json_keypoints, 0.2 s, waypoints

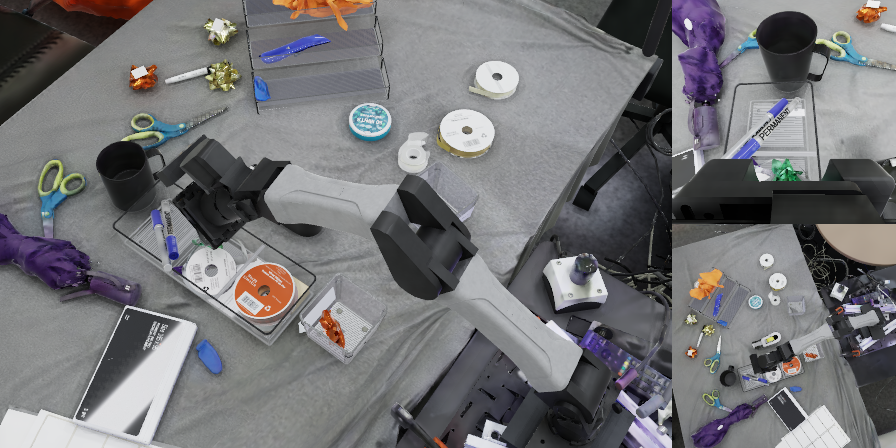R 613 62 56, 63 6 -78, 0 -100 -8, 24. Camera 55 479 1151, 32 -43 -85, -80 -59 0
{"arm": {"points": [537.4, 54.5, 149.6, 612.6, 84.0, 58.2, 612.8, 40.3, 54.8]}}

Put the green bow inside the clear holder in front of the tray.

{"arm": {"points": [537.3, 54.5, 160.6, 612.5, 81.3, 69.0, 612.7, 43.0, 66.0]}}
